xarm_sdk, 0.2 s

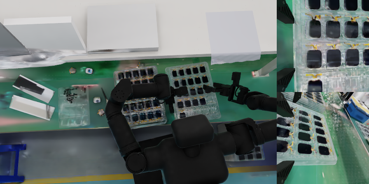R 366 -306 61, 57 53 -63, 12 -81 -57, 108. L 317 -64 8, -2 -19 -98, -99 10 0, 108. Camera 20 222 1492, 27 -6 -96, -22 -98 0
right.set_servo_cartesian([365.9, -305.9, 61.0, -138.0, -31.9, -17.0])
right.set_gripper_position(850)
left.set_servo_cartesian([317.3, -64.3, 8.0, -179.8, -10.9, -95.8])
left.set_gripper_position(850)

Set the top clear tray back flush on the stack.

right.set_servo_cartesian([364.8, -293.2, 77.3, -136.6, -31.8, -16.8])
left.set_servo_cartesian([318.7, -70.7, 25.6, -179.8, -11.9, -96.8])
left.set_gripper_position(848)
